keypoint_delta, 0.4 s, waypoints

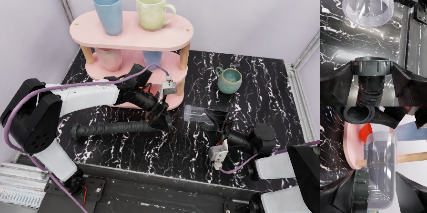R 156 621 365, -89 4 46, 6 -98 21, 64. L 26 644 363, 84 50 -23, 1 -43 -90, 64. Camera 767, 0 83 56, 100 0 0

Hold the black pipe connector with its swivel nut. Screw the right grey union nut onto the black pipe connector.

R492512501502509481479536465 L500500500500506513500494487
